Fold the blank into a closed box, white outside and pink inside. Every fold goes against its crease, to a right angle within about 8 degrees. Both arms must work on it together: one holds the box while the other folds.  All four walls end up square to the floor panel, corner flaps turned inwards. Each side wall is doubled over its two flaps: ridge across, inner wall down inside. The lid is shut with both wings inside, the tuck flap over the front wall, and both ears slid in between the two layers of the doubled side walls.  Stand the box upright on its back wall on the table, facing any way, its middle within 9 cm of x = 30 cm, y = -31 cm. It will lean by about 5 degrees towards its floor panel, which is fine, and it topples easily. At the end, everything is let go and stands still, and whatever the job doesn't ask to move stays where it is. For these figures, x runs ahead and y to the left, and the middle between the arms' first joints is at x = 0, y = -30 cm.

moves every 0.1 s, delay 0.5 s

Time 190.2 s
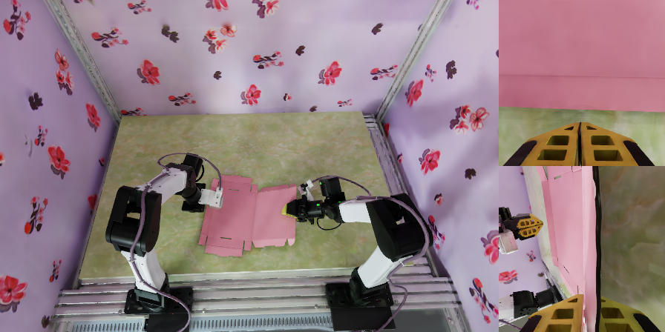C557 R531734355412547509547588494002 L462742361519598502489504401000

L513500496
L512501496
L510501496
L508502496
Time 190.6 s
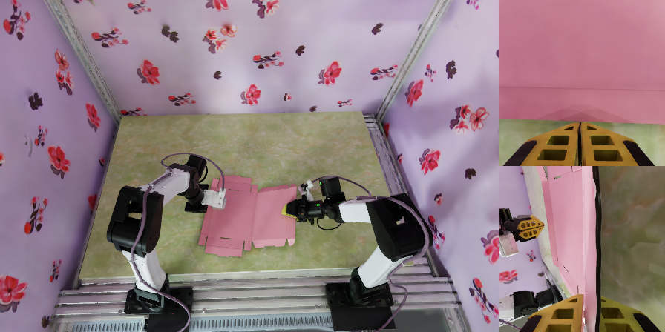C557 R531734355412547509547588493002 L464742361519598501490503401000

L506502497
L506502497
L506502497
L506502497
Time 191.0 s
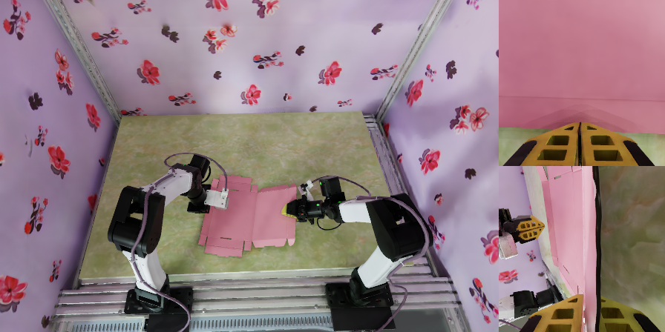C557 R531734355412547509547588493002 L466741360519598501490503401000

L505502497
L503503497
L501503497
L500503497
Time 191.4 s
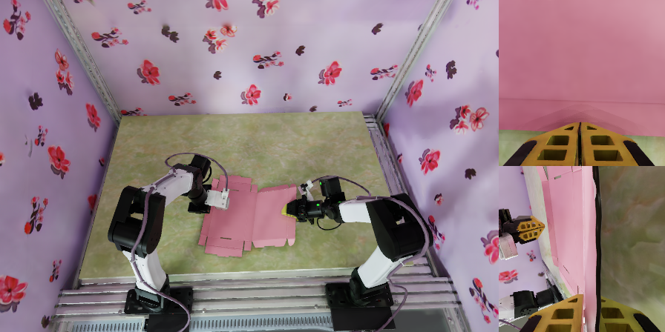C557 R531734355412547509547588493002 L466741360519598501490503401000

L500502498
hold
hold
hold
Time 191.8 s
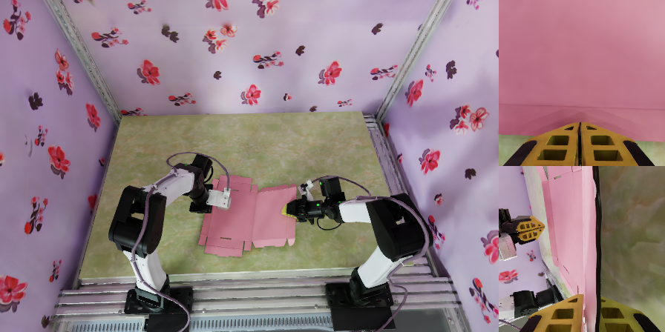C557 R531734355412547509547588493002 L468741360520598501490503401000

L494500504
L488500507
L486499514
L486497518500501499500
L488497519
L491497515500502498500
L492498510500503498500
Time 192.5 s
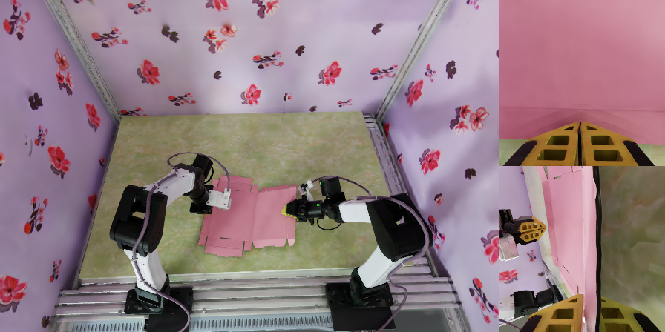C557 R531734355412547509547588493002 L468742360520598499490501400000

L492498507
L492498507
L493498508
L492499509500501499500
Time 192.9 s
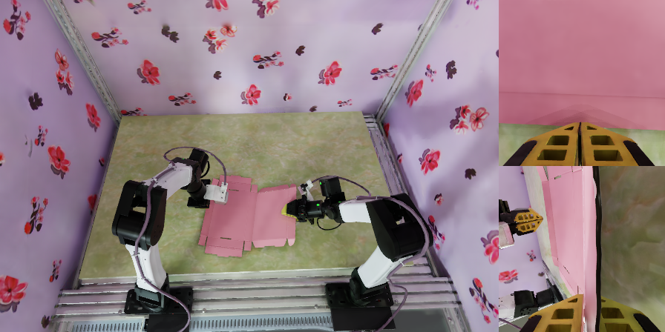C557 R531734355412547509547588493002 L465741366521598500491502400000

L493500507
L493500504
L494500501
L494500500
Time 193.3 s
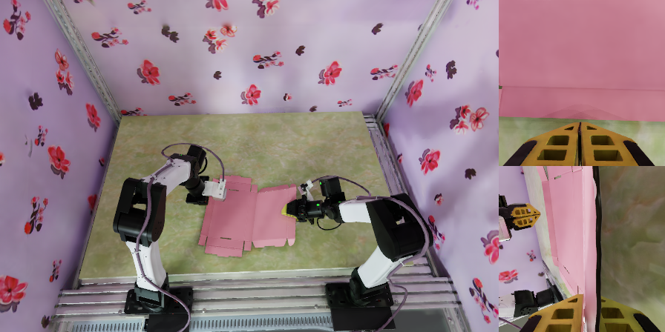C557 R531734355412547509547588493002 L464740368522598499490502400000

L494500501
L494500501
L495500501
L498501500
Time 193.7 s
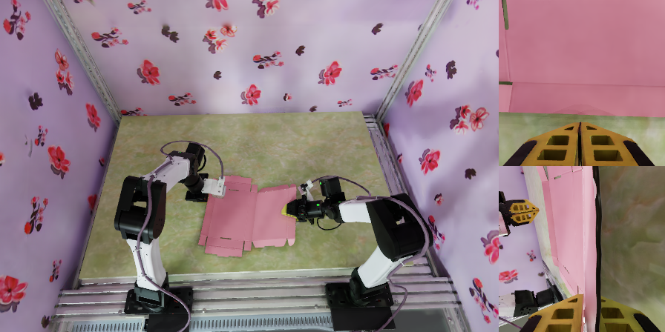C557 R531734355412547509547588493002 L464740370523597499491501400000

L500500500
hold
hold
L496502496500500502500
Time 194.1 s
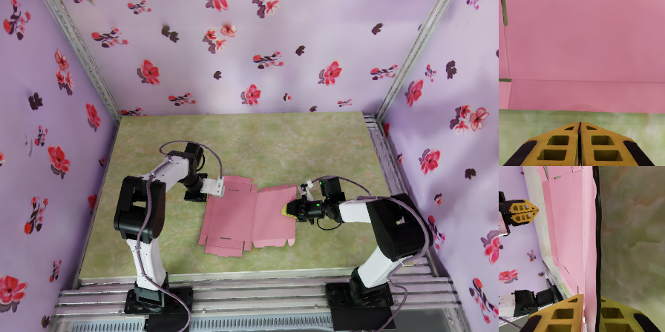C557 R531734355412547509547588493002 L462740370523597499490501400000

L492504492
L490505491500500504500
L491508491500500504500
L494508495501500503500
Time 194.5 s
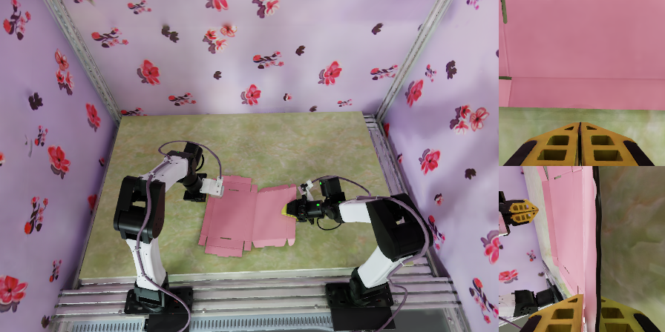C557 R531734355412547509547588493002 L462740370523597499489502401000

L495509498502500503500
L496510499503500503500
L496512500503500503500
L496512500503500503500
L497509501503500503500
L497508501502500503500
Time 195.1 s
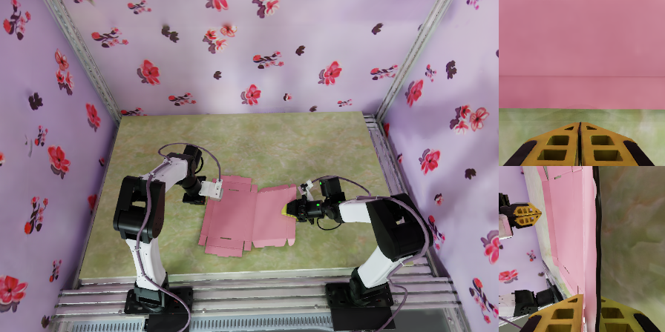C557 R531734355412547509547588493002 L461742368522597497489499401000

L496507500502500503500
L496507499501500503500
L496507499501500503500
L496507499501500503500
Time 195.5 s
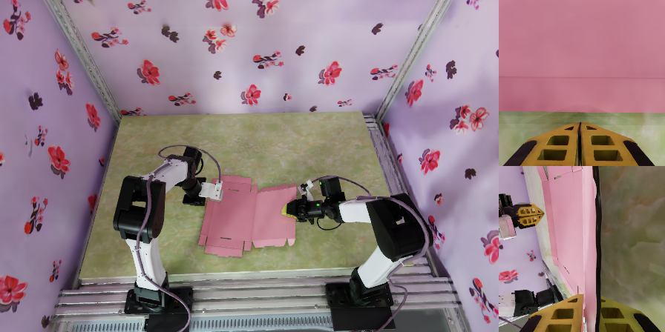C557 R531734355412547509547588493002 L461744368522597498489500401000

L496506499501500503500
L497505499
L499502500
hold
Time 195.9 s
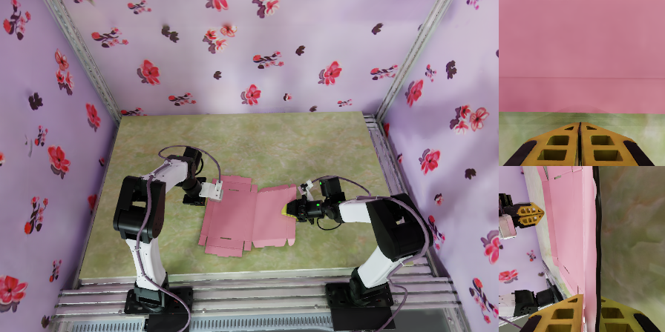C557 R531734355412547509547588493002 L461744368522597498489501401000

hold
L505499500
L509499499
L510497498
